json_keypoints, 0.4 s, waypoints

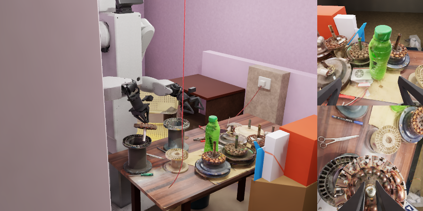R 401 -116 276, 22 33 -92, 96 10 27, 17. L 444 250 255, 93 -1 -38, -2 -100 -1, 89. Camera 1662 -1196 970, -69 64 -34, 68 73 0
{"right": {"points": [374.3, -156.3, 385.8, 383.0, -118.2, 270.8, 418.3, -114.5, 280.6]}, "left": {"points": [332.9, 251.2, 300.4, 443.1, 195.5, 254.4, 444.8, 304.6, 255.5]}}

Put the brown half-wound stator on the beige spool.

{"right": {"points": [376.4, -153.1, 393.9, 395.5, -107.6, 284.1, 414.7, -106.6, 289.6]}, "left": {"points": [333.7, 250.8, 303.3, 443.9, 194.9, 257.4, 445.6, 304.0, 258.5]}}
